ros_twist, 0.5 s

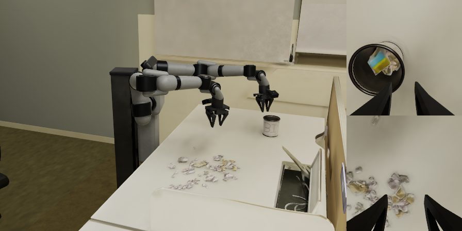R 391 -154 153, -1 0 -100, 83 56 -1, 44. L 648 106 148, 10 -19 -98, -91 -42 -1, 27. Base. Camera 394 -1880 823, -12 93 -34, 99 12 0

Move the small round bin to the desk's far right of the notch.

right_twist: {linear: {x: 0.000, y: 0.000, z: 0.000}, angular: {x: 0.00, y: 0.00, z: 0.00}}
right_gripper: {position: 0.044}
left_twist: {linear: {x: -0.003, y: 0.021, z: 0.021}, angular: {x: 0.00, y: 0.02, z: 0.04}}
left_gripper: {position: 0.028}
cmd_vel: {linear: {x: 0.000, y: 0.000}, angular: {z: 0.000}}
